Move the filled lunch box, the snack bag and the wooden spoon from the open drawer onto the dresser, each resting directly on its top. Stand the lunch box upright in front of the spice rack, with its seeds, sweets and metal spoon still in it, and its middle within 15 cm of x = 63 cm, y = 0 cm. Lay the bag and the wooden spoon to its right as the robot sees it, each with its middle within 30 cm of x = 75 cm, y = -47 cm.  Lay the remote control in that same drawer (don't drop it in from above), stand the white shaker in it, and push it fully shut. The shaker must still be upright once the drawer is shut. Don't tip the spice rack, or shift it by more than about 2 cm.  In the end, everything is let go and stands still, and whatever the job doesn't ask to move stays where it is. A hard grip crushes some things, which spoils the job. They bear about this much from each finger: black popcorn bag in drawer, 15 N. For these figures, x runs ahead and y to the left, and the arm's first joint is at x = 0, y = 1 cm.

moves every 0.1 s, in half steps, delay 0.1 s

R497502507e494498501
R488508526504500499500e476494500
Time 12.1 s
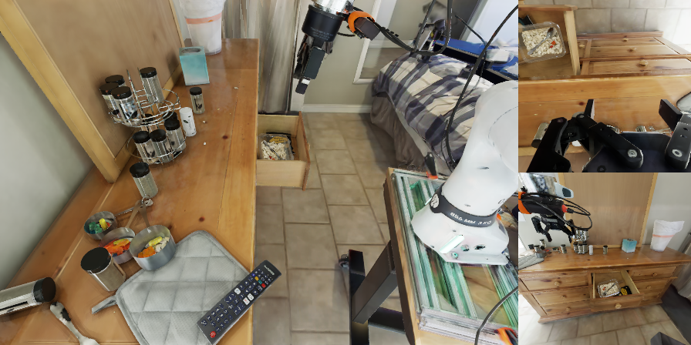C543 R521571398473596494498493400088e644487349

R477516557510500496500e446486503
R461530596515500495500e408482509
R447546635521500492500e371478519
R436570665523498490500e338482537
R432594690524496488500e314494562
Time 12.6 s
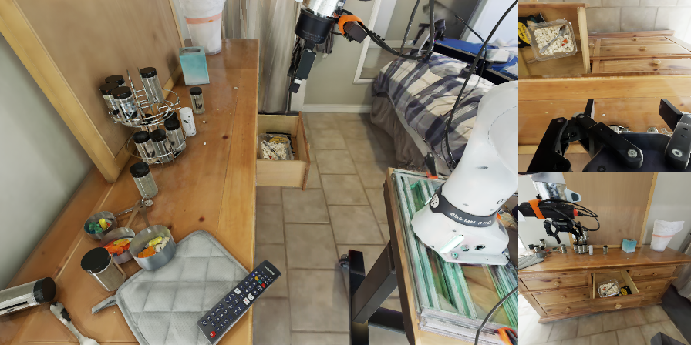C543 R517575409474597500497499400088e634486350

R433622706522492486500e300512588
R439650717520490485500e298534615
R452616660512492488500e351534594
R460632661511490490500e363552612
R469648663509488494500e377572628
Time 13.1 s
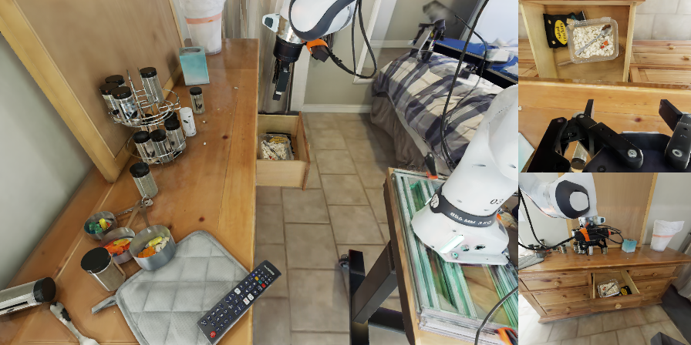C543 R510597442482598511499511401088e605488364

R483676677508488497500e387594649
R500706682504490497500e400616667
R498656634502492500500e430596629
R502658621500492502500e448604626
R504650607501494506500e467606617
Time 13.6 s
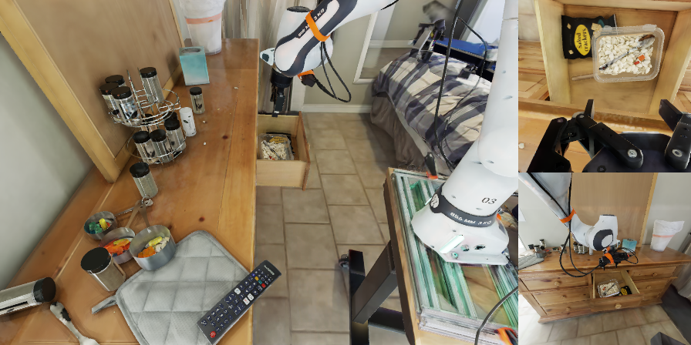C543 R512628469485598513504513401088e588502386

R513650603501494508500e481612615
R520648594499496508500e492610607
R519626578499496508500e499598589
R508586558501498508500e503574564
R494544537501498508500e502544538
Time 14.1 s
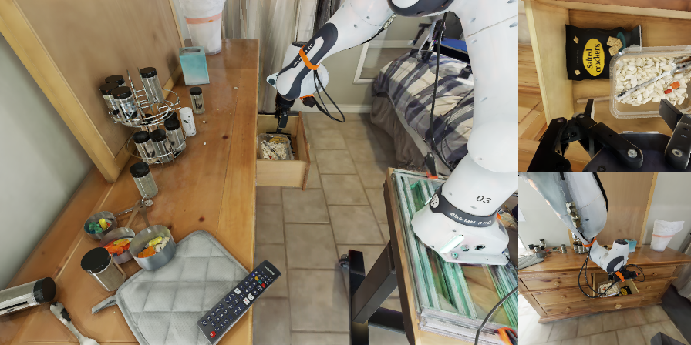C543 R518655483483598511505512401088e585519404

R486512523503498506500
R484494513
R485490509
R491492508
R495494505
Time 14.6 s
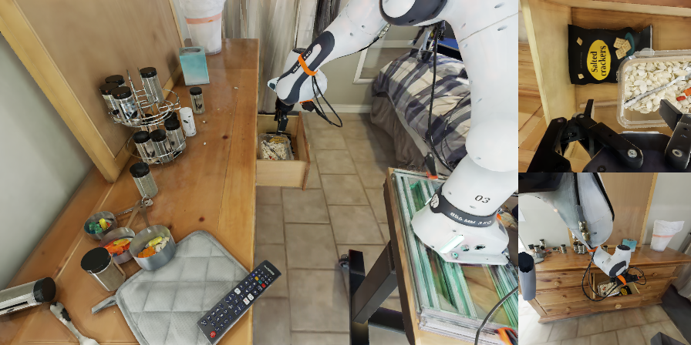C543 R517659486481598512505513401088e585524407

R497496505
R496498503
hold
hold
hold
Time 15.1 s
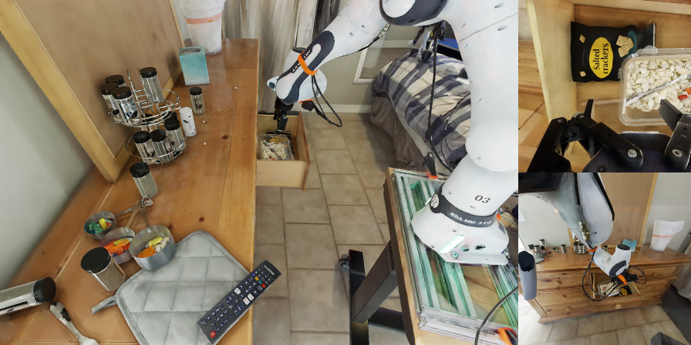C543 R517658487481597512506514401088e585524407

hold
hold
R496520503500500498468
R492536503501500496468
R492538503501500496469
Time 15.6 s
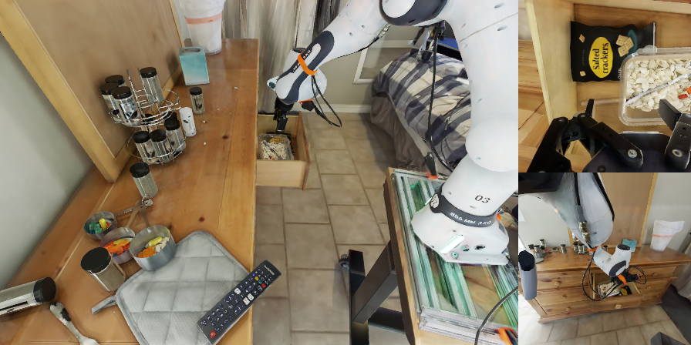C543 R516659487480597512506513401081e584524408

R491544506501500494460
R491542508503500493469
R492538512503502493479
R494534513505502493488
R498524512505502493500
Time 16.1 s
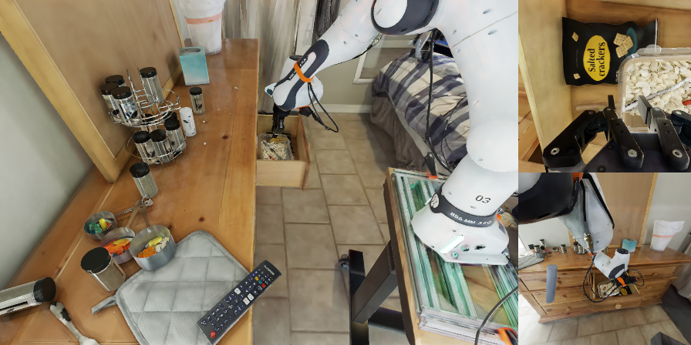C543 R515666486481598511507512401037e582529409

R498522512505502493500
R500520512503504495500
R500520512503504495500
R500522512503504495500
R502520510503504495500
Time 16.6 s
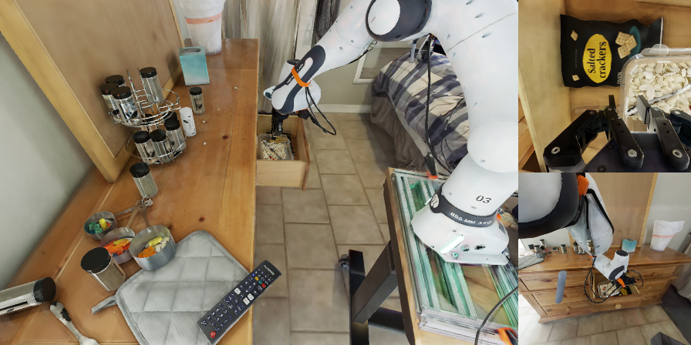C543 R514669487482598511507513401036e580532410

R502514510503504495464
R503510508503504495464
R503506508503504495466
R503504508503504495476
R503502508503504495486
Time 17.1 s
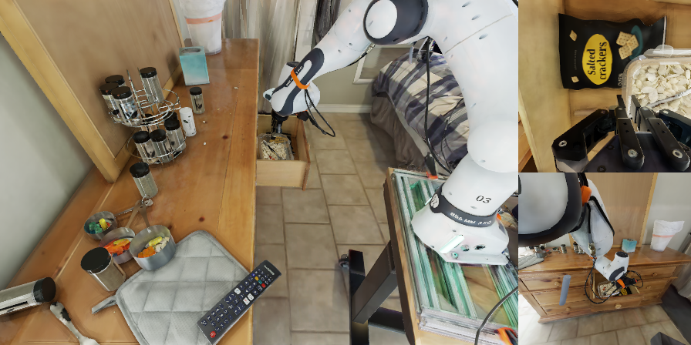C543 R514671487482598511507513401013e580534411

R503504506503502495488
R503504506503500495488
R505504505501500496488
R505504505
R505504503
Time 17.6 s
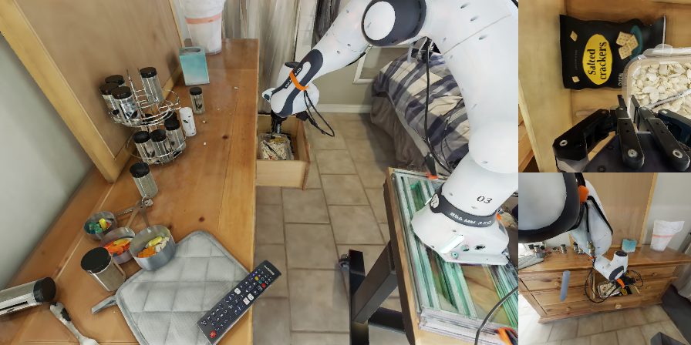C543 R513671488483598513506514401012e579534410

R504504501
R504504499
R504504499
R504504497
R504502497
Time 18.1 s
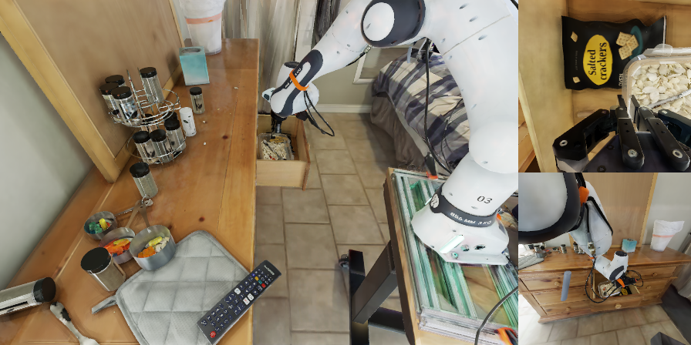C543 R514671488484598513506514401012e579534410

R504502497
R504502497
R504502497
R504502497
R504502497
R504484497
R506466497
R517438495487504494490
R531410493474508488490
R537382492467510485490
R533364492465512488490
